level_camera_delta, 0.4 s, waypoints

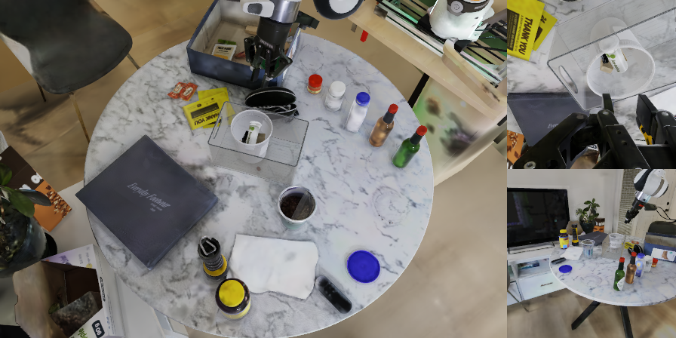R 14 789 650, -23 91 -35, 74 -7 -66, 30. Camera 1049, 0 89 45, 100 0 0

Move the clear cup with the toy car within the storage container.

done
